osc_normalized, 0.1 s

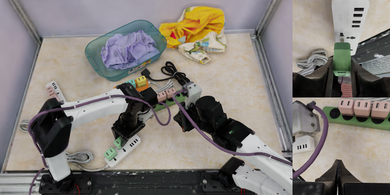R 201 -116 155, 62 59 -52, 54 -80 -26, 0. L 140 91 88, -13 13 -98, -71 -71 0, 26. Camera -171 -41 951, 50 4 -87, 0 -100 -5

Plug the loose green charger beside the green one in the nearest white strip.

[0.000, 0.000, 0.000, 0.000, 0.000, 0.000, 1.00, -0.002, -0.001, -0.008, 0.008, 0.008, 0.002, 1.00]
